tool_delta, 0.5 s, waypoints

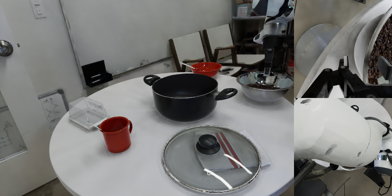R 466 335 803, -32 81 -49, -44 -58 -68, 50. Camera 398, -5 42 90, 99 12 0

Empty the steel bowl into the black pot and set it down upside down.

R501500501500500500460
